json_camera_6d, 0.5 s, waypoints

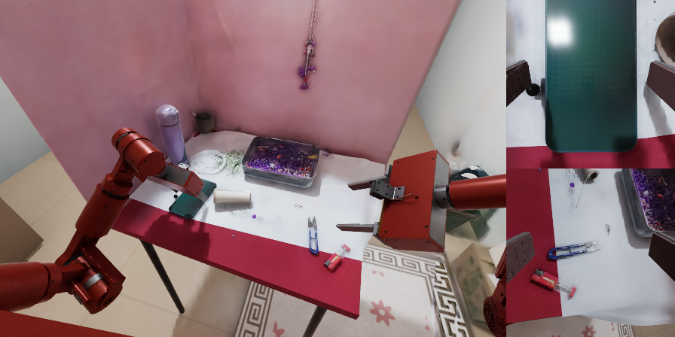R 207 80 517, -50 21 84, 41 -80 44, 94. L -193 76 733, 17 43 89, 91 27 -31, 94. Base. Head 8 41. Camera 575, 0 -75 -66
{"right": {"position": [0.207, 0.080, 0.517], "rotation": [-0.765, -0.566, -0.309, 0.410, -0.797, 0.444], "gripper": 0.094}, "left": {"position": [-0.193, 0.076, 0.733], "rotation": [0.371, -0.861, 0.347, 0.913, 0.270, -0.306], "gripper": 0.094}, "base": [0.000, 0.000, 0.000], "head": [0.144, 0.720]}

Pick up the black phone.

{"right": {"position": [0.207, 0.080, 0.517], "rotation": [-0.764, -0.567, -0.309, 0.411, -0.796, 0.444], "gripper": 0.094}, "left": {"position": [-0.189, 0.080, 0.745], "rotation": [0.371, -0.861, 0.347, 0.913, 0.270, -0.306], "gripper": 0.094}, "base": [0.000, 0.000, -0.001], "head": [0.144, 0.717]}
